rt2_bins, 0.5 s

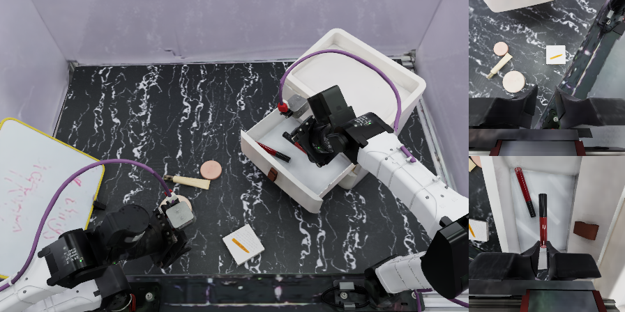R 293 -166 162, 47 25 -85, 67 -72 16, 15. L 97 135 139, 40 -70 -59, -87 -49 0, 39. Camera -180 0 950, 51 2 -86, 0 -100 -3

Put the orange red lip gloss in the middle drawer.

0 127 128 101 128 129 128 255 128 128 128 128 128 128 144
